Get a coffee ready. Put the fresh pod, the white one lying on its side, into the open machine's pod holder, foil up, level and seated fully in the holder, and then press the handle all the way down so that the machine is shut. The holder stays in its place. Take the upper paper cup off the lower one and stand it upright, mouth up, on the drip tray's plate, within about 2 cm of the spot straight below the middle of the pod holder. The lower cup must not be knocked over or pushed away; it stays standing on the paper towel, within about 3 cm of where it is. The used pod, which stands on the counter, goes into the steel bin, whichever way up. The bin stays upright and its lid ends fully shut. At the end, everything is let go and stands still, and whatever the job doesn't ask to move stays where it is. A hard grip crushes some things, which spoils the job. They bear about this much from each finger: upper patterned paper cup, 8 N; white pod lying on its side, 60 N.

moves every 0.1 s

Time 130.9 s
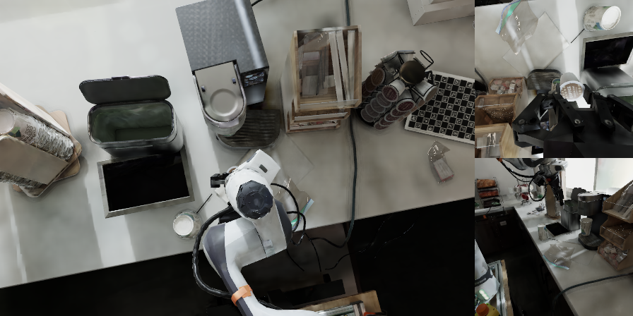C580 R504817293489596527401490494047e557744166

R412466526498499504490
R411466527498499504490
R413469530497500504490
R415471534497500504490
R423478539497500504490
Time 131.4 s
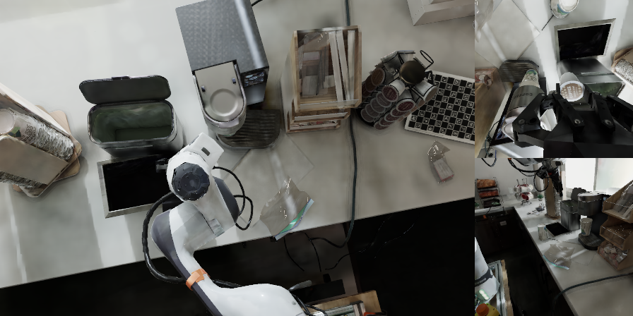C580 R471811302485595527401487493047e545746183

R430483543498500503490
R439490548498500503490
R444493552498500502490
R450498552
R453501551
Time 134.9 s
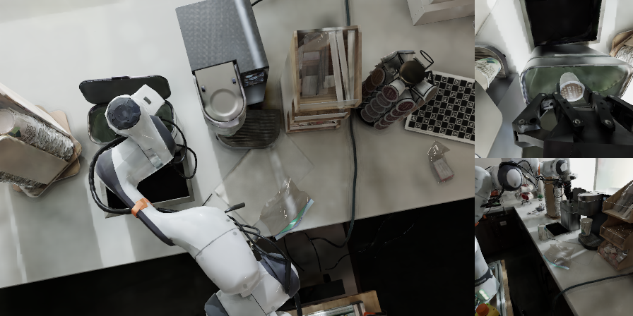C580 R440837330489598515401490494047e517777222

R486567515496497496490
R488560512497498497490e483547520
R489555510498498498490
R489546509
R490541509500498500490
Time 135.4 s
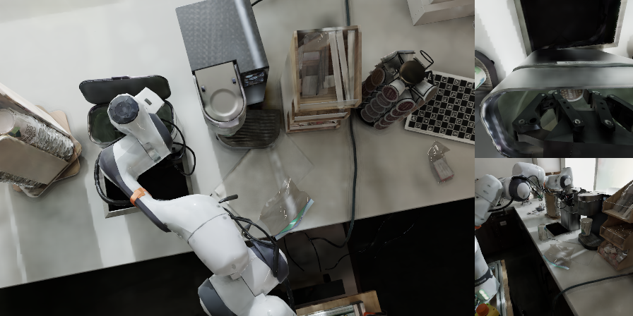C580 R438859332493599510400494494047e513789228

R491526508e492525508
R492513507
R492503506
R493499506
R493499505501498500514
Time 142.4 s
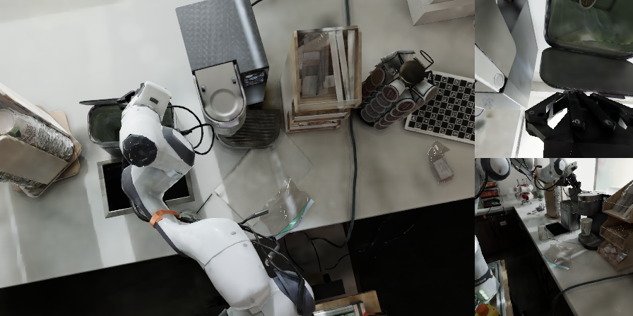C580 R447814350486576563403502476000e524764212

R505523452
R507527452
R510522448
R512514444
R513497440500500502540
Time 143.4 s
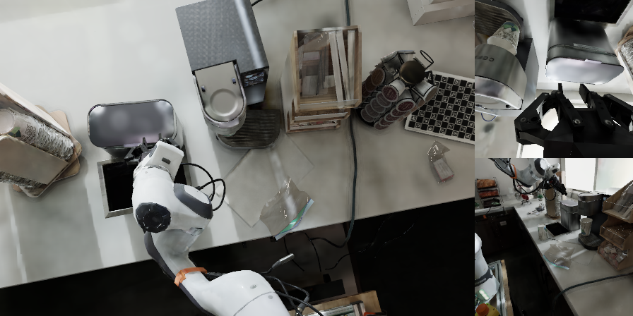C580 R454814316485577562403500476043e539747188

R498496495500501500540
R496499500500501500540
R494499502500501500532
R494497502501501501523
R494497503501501500514
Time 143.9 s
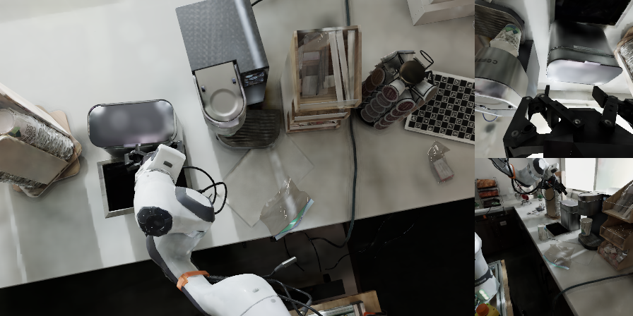C580 R455815314485577562403500476086e540747187

R494497503501501500505
R495497503
R496498504
R497499504
R498501504
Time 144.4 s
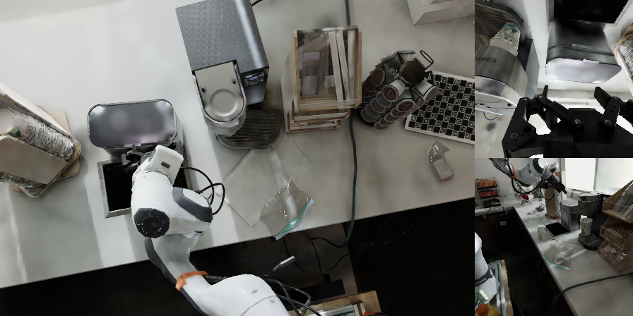C580 R453813314485576563403500477089e539747187

R498502503
R499501502
hold
hold
hold
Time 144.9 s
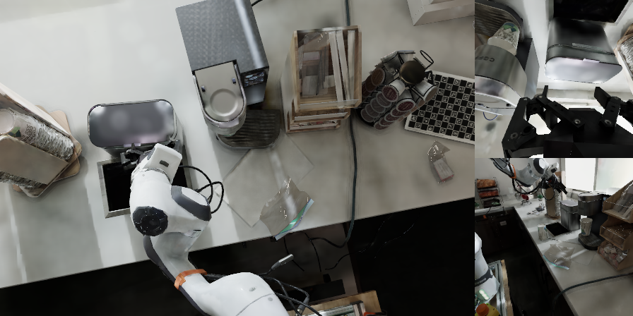C580 R453814315486576563403501477089e539747187

hold
hold
hold
hold
hold
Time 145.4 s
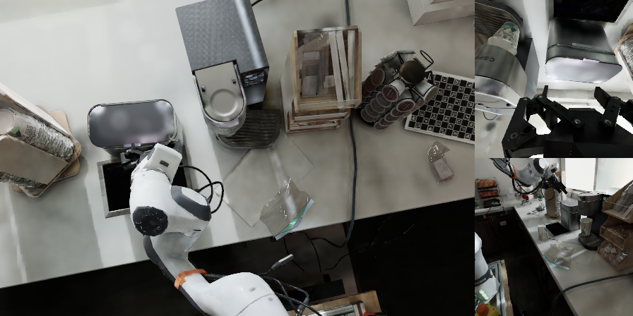C580 R453814315486576563403501477089e539747187

hold
hold
hold
hold
hold
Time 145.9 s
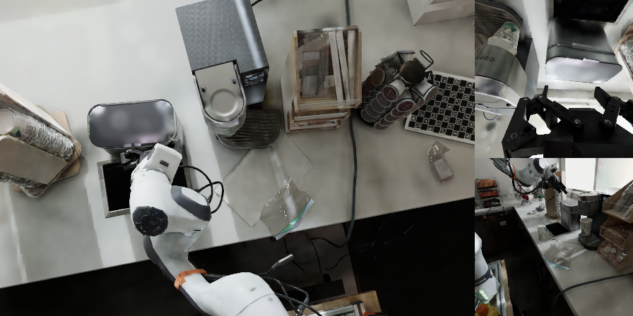C580 R453814315486576563403501477089e539747187

done
